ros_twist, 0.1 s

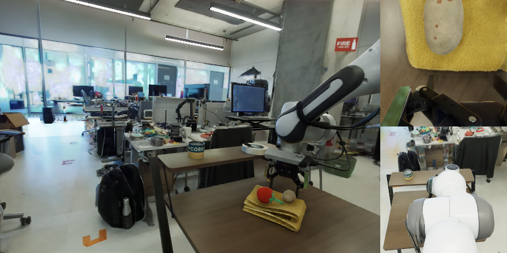R 717 -69 16, -2 1 -100, 88 47 -1, 87. Camera 277 547 371, 89 -42 -17, -42 -91 5

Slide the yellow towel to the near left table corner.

twist: {linear: {x: -0.031, y: 0.042, z: -0.004}, angular: {x: 0.00, y: 0.00, z: 0.00}}
gripper: {position: 0.087}
